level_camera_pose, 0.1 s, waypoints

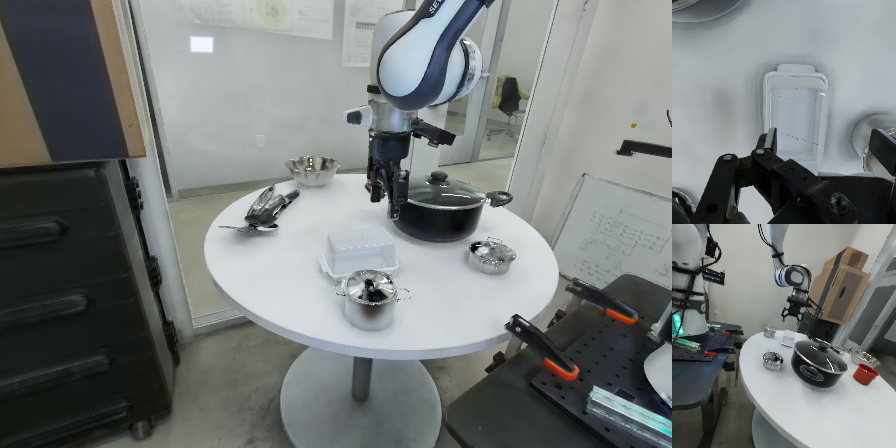R 102 283 629, 2 100 1, 27 0 -96, 81. Camera 431, 1 45 89, 100 -2 0
R526571407502600501527500404081

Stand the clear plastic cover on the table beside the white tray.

R524570408500600500527500404081
